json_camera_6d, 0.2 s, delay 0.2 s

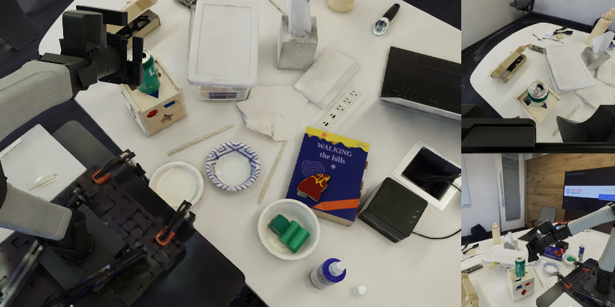R -244 -189 823, 15 -39 91, 98 18 -9, 74. Camera 932, 0 -45 -89
{"arm": {"position": [-0.244, -0.189, 0.823], "rotation": [0.128, -0.903, -0.410, 0.980, 0.178, -0.085], "gripper": 0.074}}

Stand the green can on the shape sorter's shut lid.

{"arm": {"position": [-0.244, -0.190, 0.820], "rotation": [0.127, -0.899, -0.419, 0.980, 0.178, -0.084], "gripper": 0.074}}
